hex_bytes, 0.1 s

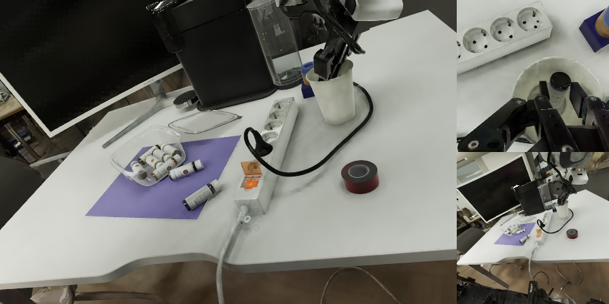R 99 284 599, -35 87 35, 70 0 71, 31. Camera 374, -21 52 83, 93 38 0

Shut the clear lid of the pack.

80F7FF7D6800800800A6E
